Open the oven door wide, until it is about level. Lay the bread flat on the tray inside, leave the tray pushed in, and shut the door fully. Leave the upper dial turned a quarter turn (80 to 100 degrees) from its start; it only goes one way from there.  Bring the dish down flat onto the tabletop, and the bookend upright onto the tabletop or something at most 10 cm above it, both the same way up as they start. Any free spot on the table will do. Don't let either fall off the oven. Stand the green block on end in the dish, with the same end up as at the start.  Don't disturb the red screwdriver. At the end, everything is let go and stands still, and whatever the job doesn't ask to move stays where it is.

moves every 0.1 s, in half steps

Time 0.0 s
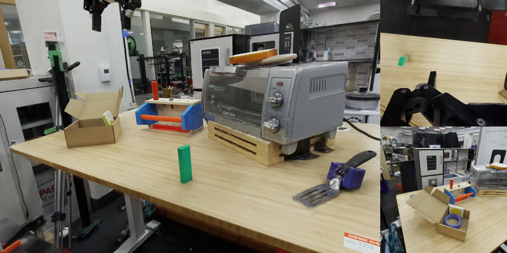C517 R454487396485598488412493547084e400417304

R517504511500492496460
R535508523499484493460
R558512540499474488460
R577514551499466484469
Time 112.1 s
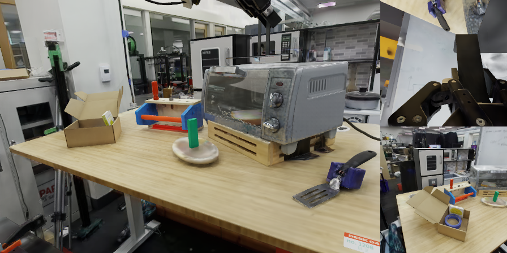C517 R542489383566575494507502600032e413417309

R445492437505508496490
R444490435505508496490
R442492429503510495490
R435494421503512495490
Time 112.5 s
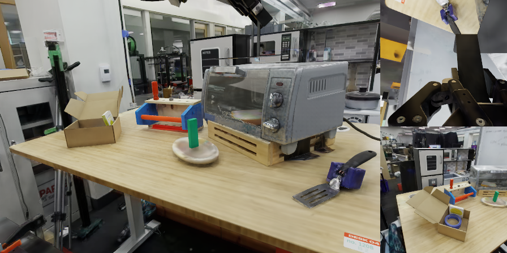C517 R536489375565575492510502599032e408418301

R448492439503508495490
R447504438503508495490
R447514434503510495490
R443526427503510495490
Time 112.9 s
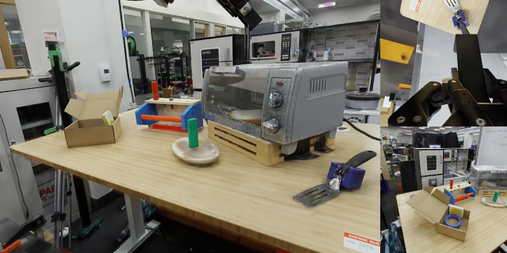C517 R529490366565575489514502599032e402419293

R451548438503508495490
R460564452503506495490e461512475
R469578468505506496490e474504493
R482586486505504494490
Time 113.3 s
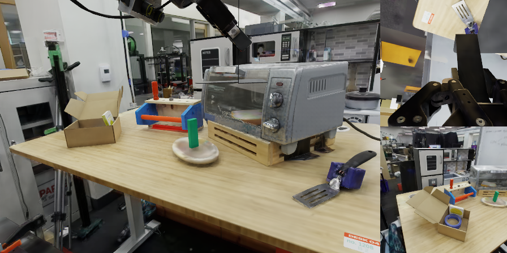C517 R522501357564576486518503598032e397421289

R492590498505502494490
R502594505505500494490
R507568508505500496490
R511570510
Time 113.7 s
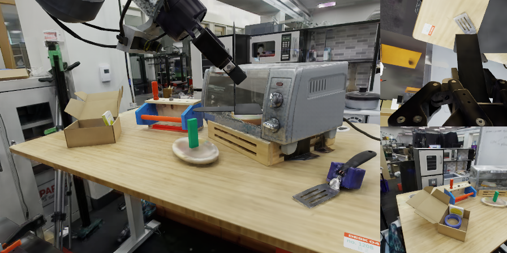C517 R520514356565575486518503598032e399419293

R512574511505500496490
R512588511505500496490
R510570507
R510576507
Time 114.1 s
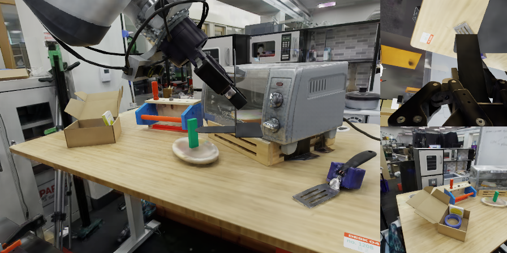C517 R521524357565574485518503598032e403418299

R511578508505500498490
R511590508506500497490
R510570507507500499490
R511576508507500499490
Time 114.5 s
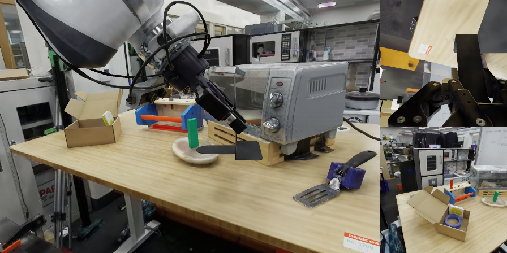C517 R520536357565574485519503598032e410417308

R515578510507500499490
R517580511505500498490
R518570509
R517562511
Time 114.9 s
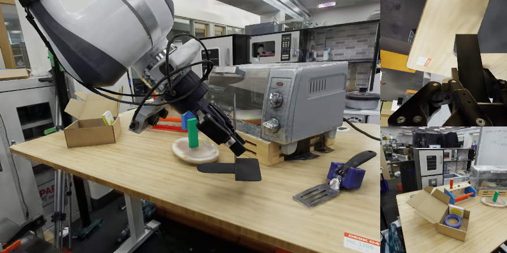C517 R520546357565574485519503598032e416417315

R519554512505498498490
R516546513507498499490
R514542512507498499490
R512534511507500499490
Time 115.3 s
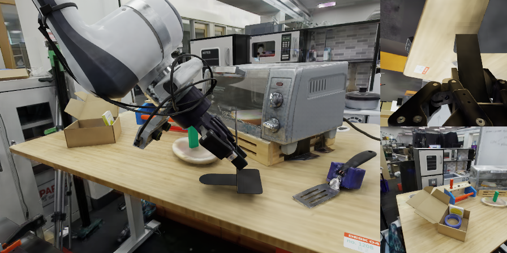C517 R521554357566574485519503598032e422419321

R511526510507500499490
R511522510507498499490
R510520512505498498490
R508520511505498498490
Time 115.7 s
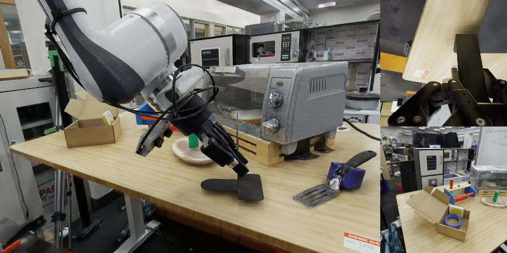C517 R522557357566574485519503598032e425420324

R508522511
R507518513506498501490
R507512513506498501490
R504508513506498501490
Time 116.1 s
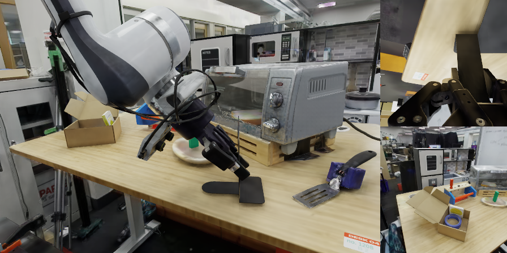C517 R522558357566574485519502598032e426420326

R503508511
R502508510
R502506510
R502506505
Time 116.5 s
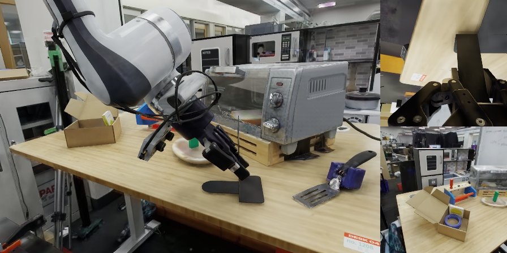C517 R522559358566574487519501598032e427421326

R503504504
hold
hold
hold
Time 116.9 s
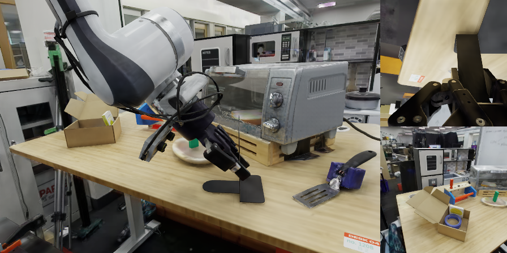C517 R523559359566574488519500598032e427421327

hold
hold
R498500499498500499525
R498500499498500499525
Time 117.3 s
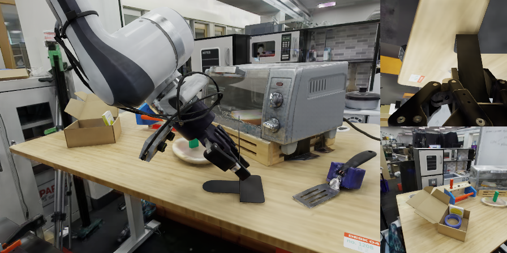C517 R523559359566574488518500598036e427421327

R498500499498500499525
R499500497498500499517
R499498497500500500508
hold
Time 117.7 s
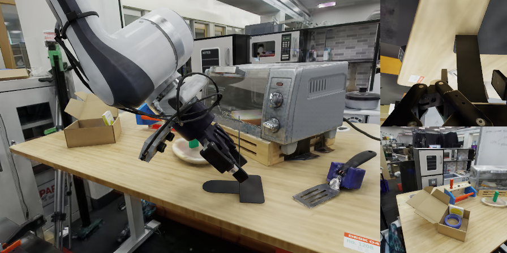C517 R523560359566574488518500598057e427421327

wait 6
R484480501
R467462503
R449434507
R433412508
R431382507
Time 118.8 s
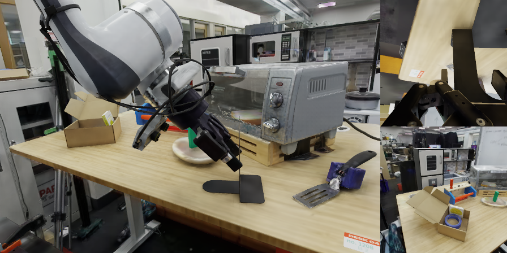C517 R519552361566574488518499598057e421419320

R433360503
R440366498
R445380494
R454426489
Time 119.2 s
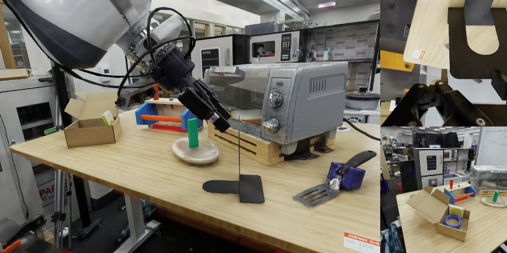C517 R515535362567574489518499598057e408417305

R463464489
R469490491
R476502494495502504500
R481504497495502504500
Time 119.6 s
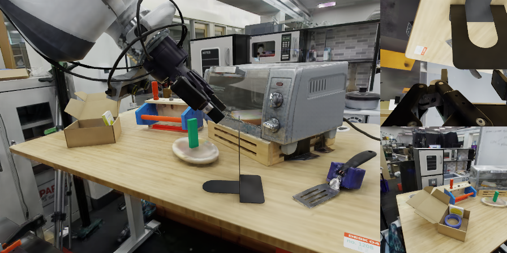C517 R512530361567573489518498598057e403418299

R483502498
R487500500
R491498500
R494498499
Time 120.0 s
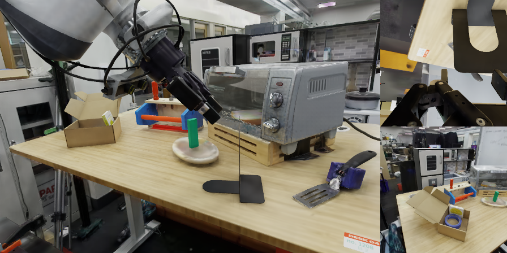C517 R510531361566574488518500598057e402418298

hold
hold
hold
hold
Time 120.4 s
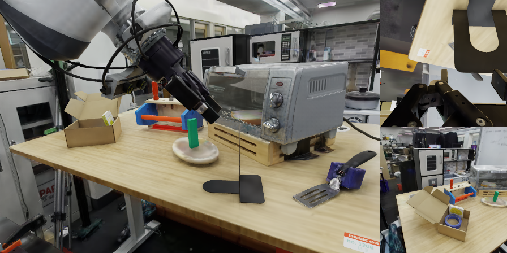C517 R510530361566574488519500598057e402418298

hold
hold
hold
hold
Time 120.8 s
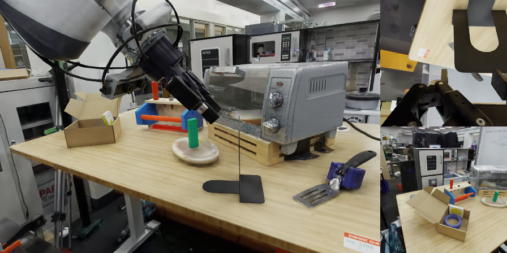C517 R510530361566574488519500598057e402418298

hold
hold
hold
hold
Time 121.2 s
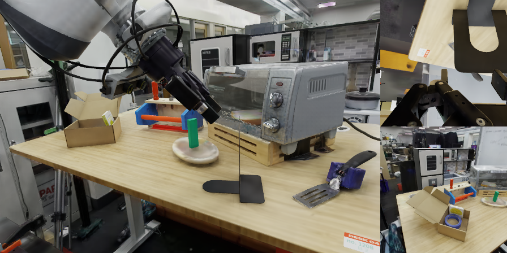C517 R510530361566574488519500598057e402418298

hold
hold
hold
hold
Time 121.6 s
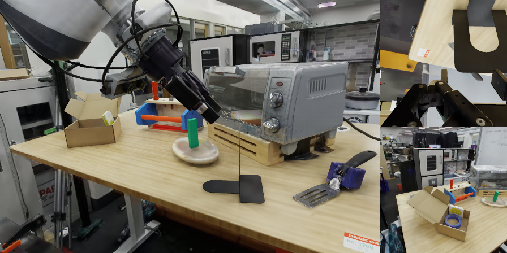C517 R510530361566574488519500598057e402418298

done
